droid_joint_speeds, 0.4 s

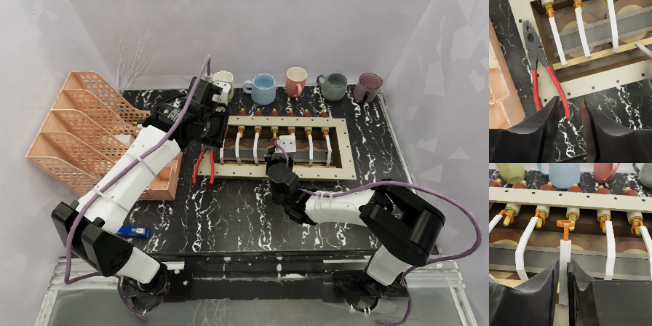R joints 51 99 43 45 51 8, 364 -48 140, 99 2 -12, 2 -100 1, 10. L joints -29 90 94 -54 -8 -10, 343 125 249, 62 -19 -76, -29 -96 0, 22. Camera -94 31 847, 51 2 -86, 1 -100 -2

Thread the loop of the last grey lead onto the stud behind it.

[0.00, 0.01, 0.00, 0.00, 0.01, 0.01, 1.00, 0.00, 0.00, 0.00, 0.00, 0.00, 0.00, 0.75]
